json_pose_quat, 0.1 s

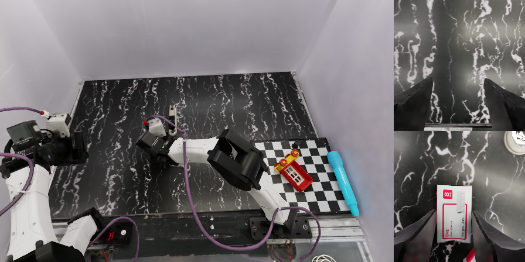R 307 114 19, 65 22 -73, 34 -94 1, 40. L 224 373 177, 66 1 -75, 3 -100 1, 62. Camera -129 -37 835, 55 0 -84, -3 -100 -2
{"right": {"position": [0.307, 0.114, 0.019], "rotation": [0.056, -0.915, -0.161, -0.365], "gripper": 0.040}, "left": {"position": [0.224, 0.373, 0.177], "rotation": [0.001, -0.935, -0.013, -0.354], "gripper": 0.062}}

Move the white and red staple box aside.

{"right": {"position": [0.289, 0.120, 0.047], "rotation": [0.057, -0.915, -0.161, -0.365], "gripper": 0.035}, "left": {"rotation": [0.001, -0.935, -0.012, -0.354]}}
